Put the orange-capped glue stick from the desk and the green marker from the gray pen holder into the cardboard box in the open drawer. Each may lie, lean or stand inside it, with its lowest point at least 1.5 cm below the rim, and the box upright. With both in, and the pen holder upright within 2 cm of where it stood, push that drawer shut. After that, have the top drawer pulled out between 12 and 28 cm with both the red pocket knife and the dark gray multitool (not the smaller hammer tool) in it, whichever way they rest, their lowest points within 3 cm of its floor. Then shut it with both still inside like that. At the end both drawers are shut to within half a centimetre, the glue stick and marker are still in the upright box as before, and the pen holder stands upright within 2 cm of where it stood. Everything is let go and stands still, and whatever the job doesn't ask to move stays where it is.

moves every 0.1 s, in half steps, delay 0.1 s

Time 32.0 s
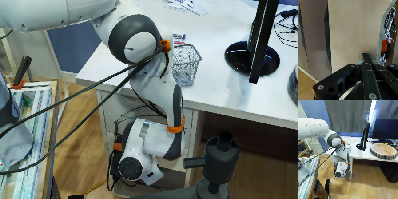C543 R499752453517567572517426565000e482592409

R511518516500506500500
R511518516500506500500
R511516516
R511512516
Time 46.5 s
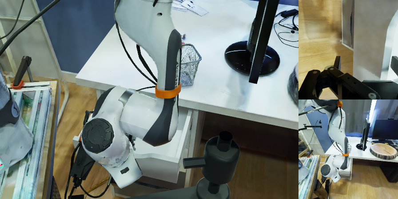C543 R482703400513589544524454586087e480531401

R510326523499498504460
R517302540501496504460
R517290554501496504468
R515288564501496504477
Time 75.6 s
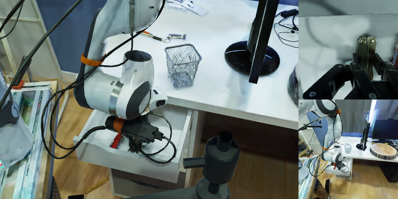C543 R486710422496600500405497532032e477543417

R538492500501500492517
R538492500501500492517
R536490498501500492511
R528490497499500494500
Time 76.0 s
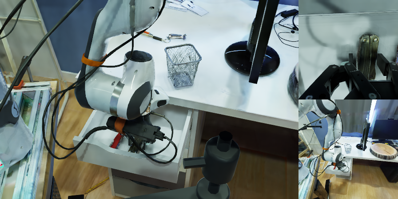C543 R489710422498600500405498532049e477543418

R518492497
R508492499
R504492499
R500494498
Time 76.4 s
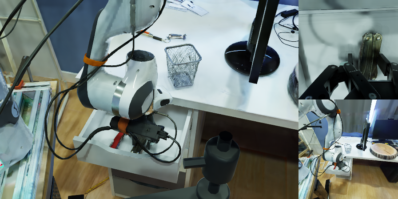C543 R491710422500600500405500532049e477543418

R500494500
R500494500
R500494500
R498494498
R498494498
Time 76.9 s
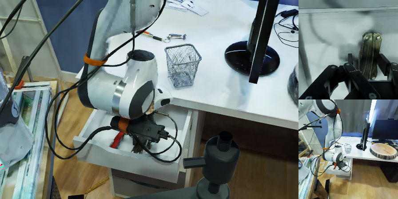C543 R492710423500600500405500532049e477543418

R495496497
R495498497
R495498495
R495500497
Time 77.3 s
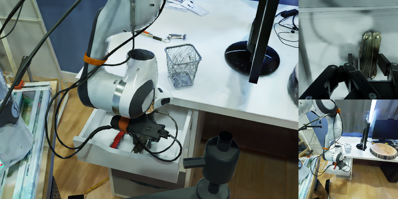C543 R492709423500600500405500532049e477542418

R497500496
hold
hold
hold
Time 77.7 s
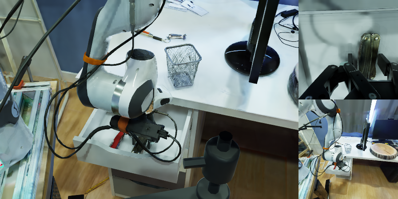C543 R491709422500600499405500532049e477542418

hold
R500490500
R500478500
R500444500
R502414498
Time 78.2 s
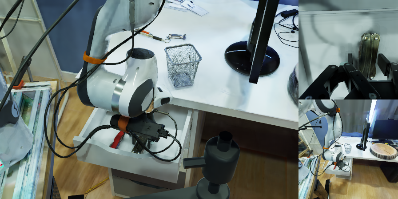C543 R491708422500600499405500532049e476540417

R511376480504496499460
R520348462508492501460
R527352419510490500460
R533364381512492500463
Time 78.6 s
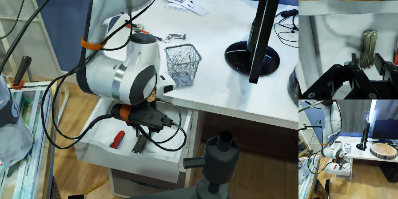C543 R495691418500600501404500529028e474525405

R532404349514494500472
R528442335514496500481
R522498359514498500490
R518542388516498499500
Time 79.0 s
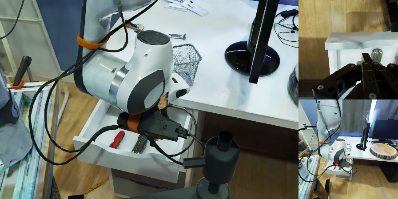C543 R500680396501600505404499528000e474514381

R514590447516498499500
R515630495520498497500
R516652524520498497500
R515662532518496497500
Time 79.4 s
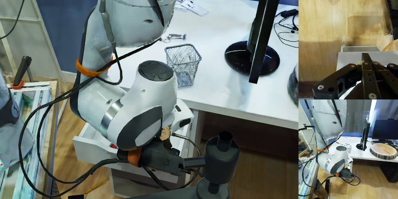C543 R500687383501599510404498528000e478521368

R516640534516498497500
R520612533513498496500e551624502
R524576537511500494500
R527548542511500494500
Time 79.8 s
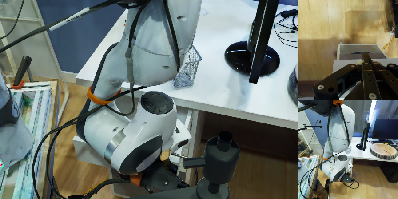C543 R500704386500599515404495527000e488538370

R526528548511500494500
R524520549512500496500
R523518551512502496500
R519520554514504498500
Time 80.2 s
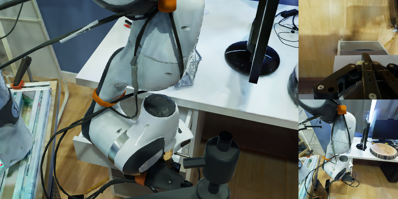C543 R503706391501598518403496525000e489542371

R521522566516504497500
R526522585520504497500
R534524610526502496500
R540524631530502495500e513562467
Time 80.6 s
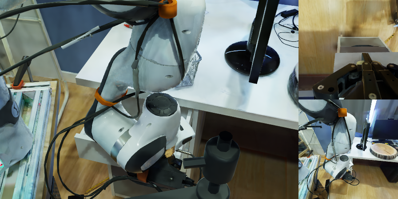C543 R504706395501598521403496526000e490543369

R542524645532502497500
R545524649534502496500
R545526649534504496500
R542528645534504495500
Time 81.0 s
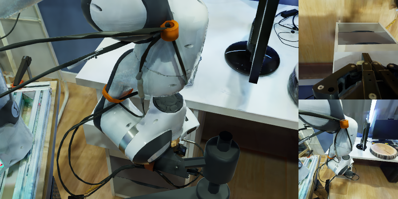C543 R509707411502595531403493525000e491548365

R541528641532504495500
R541528637532502495500
R537526626530502495500
R535524616528502495500
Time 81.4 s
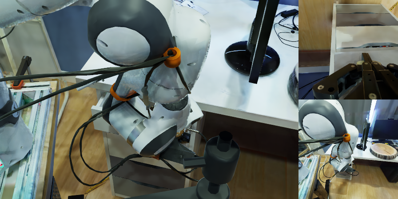C543 R513708427503591542403492524000e492555363

R528524597524504496500
R523522579520504497500
R519520568518504497500
R516516560516502497500
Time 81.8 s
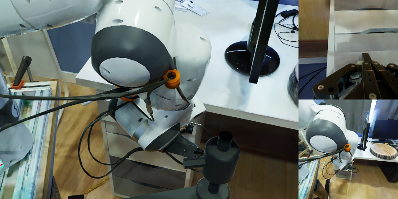C543 R517709438504587548403491524000e492562361

R516514558514502500500
R516514558514502500500
R515512554512502498500
R512512551512504498500
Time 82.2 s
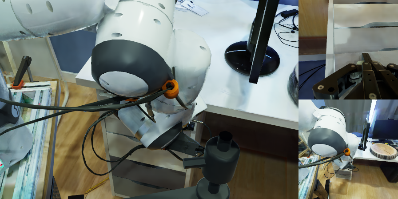C543 R518710442504586551403490523000e492565361

R511512543512504498500
R508512537510504498500
R507512533510502498500
R505510530508502499500
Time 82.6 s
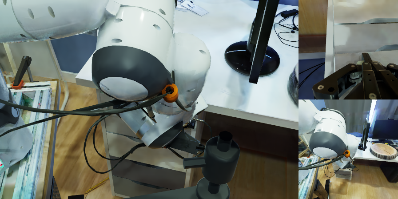C543 R519710444504585552403490523000e492567361

R505510528508502499500
R505510528508502499500
R504510526508504499500
R502508522506504499500
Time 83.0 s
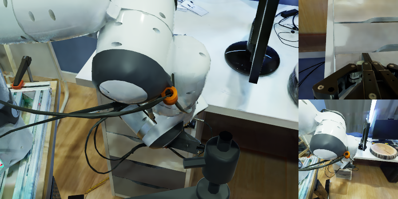C543 R519711446504585553403491523000e492568360

R501504516506504499500
R500498514
R502496514
R502494514
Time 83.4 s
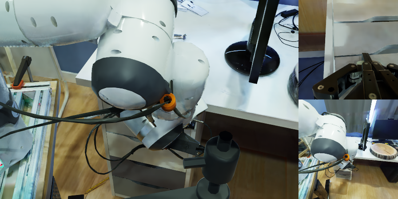C543 R519712446504584554403490523000e492571360

R502494514
R502494514
R502494512
R502494512
R502494512
R502494512
R499490504
R497484496502502500500
R492470473500502500500
R484456450496502501500
R475432419490502502500
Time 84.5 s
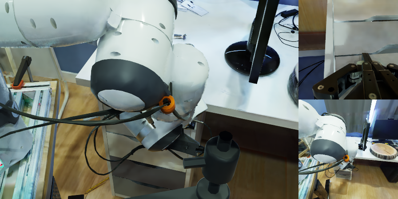C543 R520711446506583556403491524000e492569359

R464412388483500505500
R458394367472500505540
R454380357466500505540
R453382364464500506540
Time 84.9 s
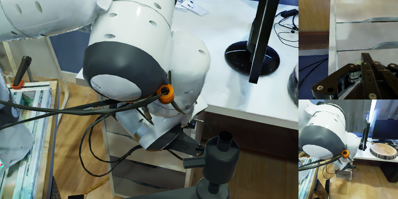C543 R518703438506585553403492524007e491560356

R454388378465502508540
R457412398467502507540
R459434411473502508540
R466458429479502506540
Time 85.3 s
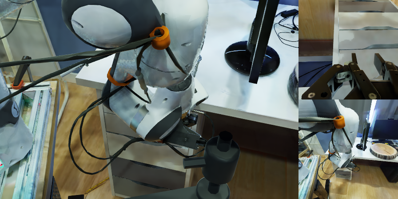C543 R515688427505590543403494524045e487540356

R472474442483504507540e475438510
R476486451487504506534
R481490457487504506525
R483490460488502504517
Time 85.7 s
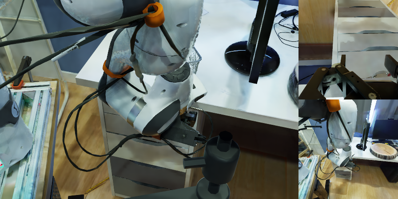C543 R513687424504591541403493525079e485535357

R485490460488502502508
R490488463490502502500
R495488470492500499500
R499490484
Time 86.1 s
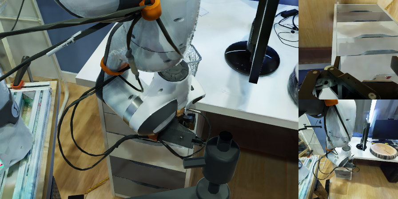C543 R512686421503592538404493526087e484533357

R501496496
hold
R503506506
R503506506
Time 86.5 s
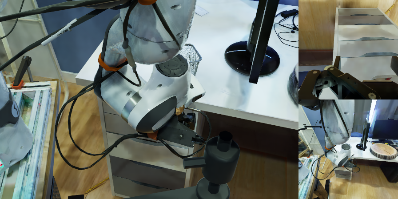C543 R511685419503593536403494525087e482529359

R505506503
R504506501
R505506503
R505504503
R505504505
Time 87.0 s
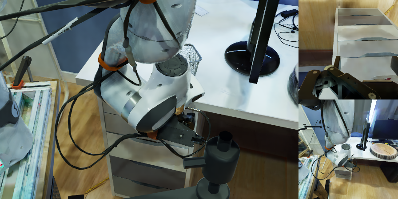C543 R511685419503593535403494525087e483529359

R503504506
R503504506
R501504506
R501502504
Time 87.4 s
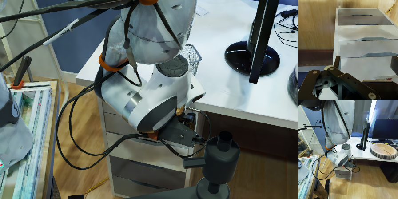C543 R512685419504593535404494526087e483530359

hold
hold
R500496502
R500496502
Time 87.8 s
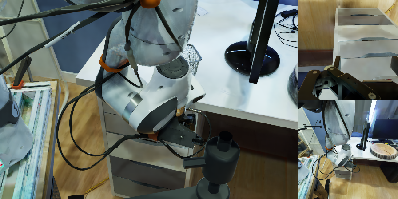C543 R512686419503593536404494526087e483531359

hold
hold
hold
hold
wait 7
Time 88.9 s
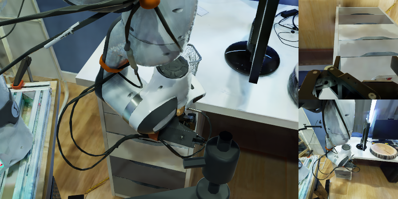C543 R512685419504593536404494526087e483531359

hold
hold
hold
hold
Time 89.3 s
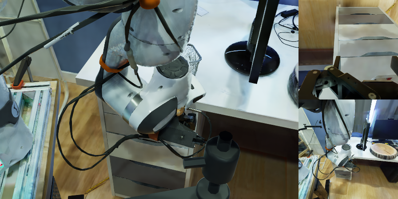C543 R512685419504593536404494526087e483531358

done
